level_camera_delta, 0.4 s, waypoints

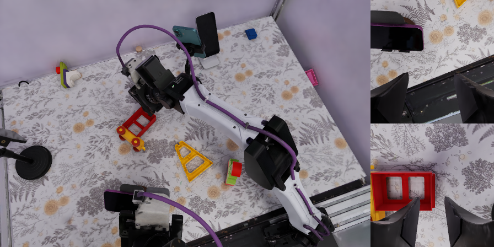R -124 703 326, -55 77 30, 61 13 79, 36. L -68 577 -36, 4 80 60, 100 1 -8, 61. Camera 782, 0 94 35, 100 0 0

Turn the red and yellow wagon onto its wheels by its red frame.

R494549499501500503499 L500500500500500500499
